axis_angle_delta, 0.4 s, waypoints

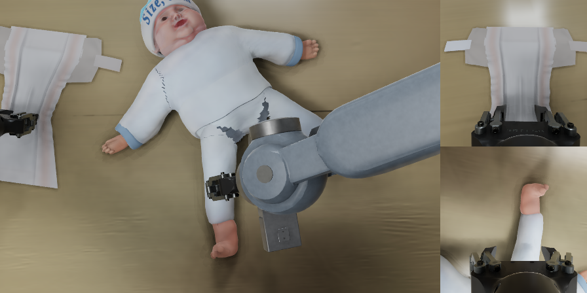R 328 5 94, 22 13 -97, -16 98 10, 75. L 504 402 11, 50 -9 -86, -18 -98 0, 47. Camera 101 44 948, 33 -1 -94, -4 -100 0

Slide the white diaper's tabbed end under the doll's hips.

right position: -4.2 2.6 -2.7; rotation: 0.45 -0.37 -0.81 10.9; gripper: 7.3
left position: 0.0 0.0 0.0; rotation: 0.71 -0.66 -0.26 0.1; gripper: 4.2
